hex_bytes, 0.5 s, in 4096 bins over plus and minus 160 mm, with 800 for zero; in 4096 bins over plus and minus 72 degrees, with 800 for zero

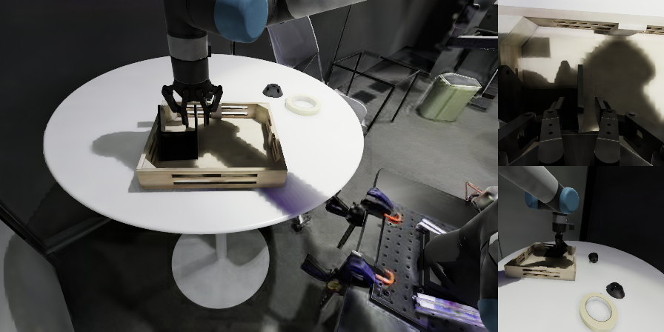R -109 331 506, 0 100 0, 99 0 15, 36. Camera 388, 5 69 73, 100 -7 0

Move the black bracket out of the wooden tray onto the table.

80081E7BB8008007FBFF1
